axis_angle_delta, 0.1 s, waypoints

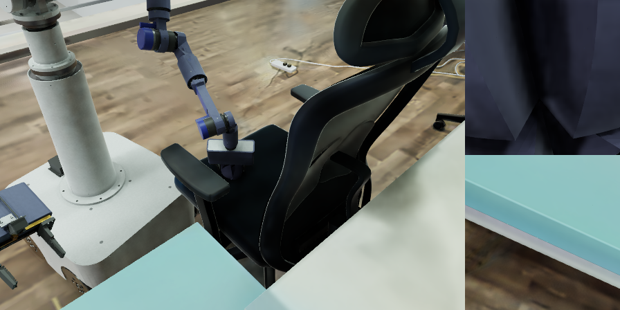R 428 -425 813, 92 -1 -40, 11 -95 28, 82. L 340 246 507, -19 29 -94, 83 56 1, 82. Camera 906 -510 1353, -46 62 -64, 80 60 0

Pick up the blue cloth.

right position: 0.0 0.0 -0.1; rotation: 0.44 0.90 0.03 0.1
left position: -0.1 0.0 -0.3; rotation: 0.32 0.49 -0.81 0.8
